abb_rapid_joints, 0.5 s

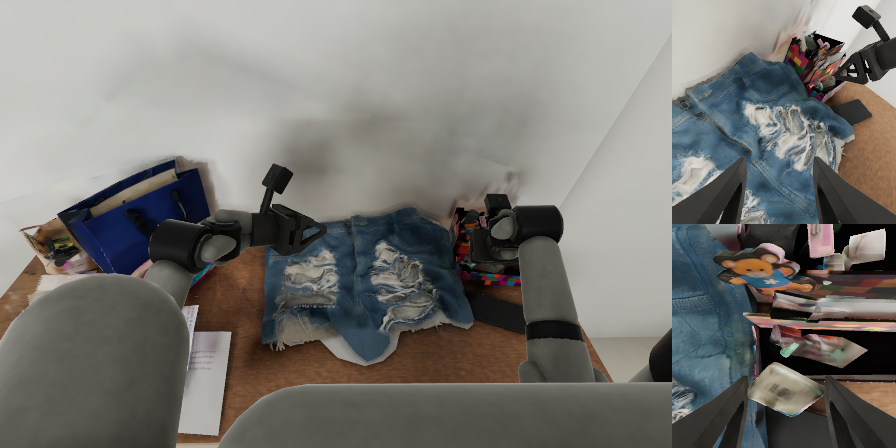R joints 6 6 8 -114 -5 77 -11, 541 -272 110, 50 -5 -86, -8 -100 1, 47. L joints 14 33 6 -135 26 51 -45, 499 99 240, 46 -79 -41, -74 -60 31, 41. Torso joints 704. Base. Camera 62 60 687, 70 0 -71, 0 -100 0
T_ROB_R: MoveAbsJ [5.7,5.7,8.2,-114.3,-5.3,77.3,-11.0], vmax, fine, tool0;
T_ROB_R: g_MoveTo 47.3;
T_ROB_L: MoveAbsJ [13.7,32.6,5.8,-134.9,26.0,51.1,-44.6], vmax, fine, tool0;
T_ROB_L: g_MoveTo 41.0;
Set_torso [704.5];
Set_base [0.0,0.0,0.0];

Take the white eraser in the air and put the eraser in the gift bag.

T_ROB_R: MoveAbsJ [11.6,12.8,3.0,-126.9,-5.1,73.0,-13.4], vmax, fine, tool0;
T_ROB_R: g_MoveTo 43.9;
T_ROB_L: g_MoveTo 42.2;
